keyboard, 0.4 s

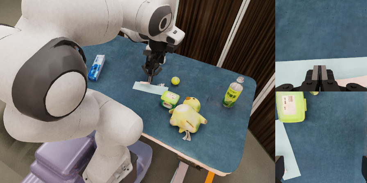R 80 525 615, -1 100 -1, -54 -1 -84, 85. L 74 765 792, -15 75 -65, -94 9 32, 1. Camera 830, 0 74 67, 100 0 0

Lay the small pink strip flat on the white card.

L> a1 f10 s5 x1
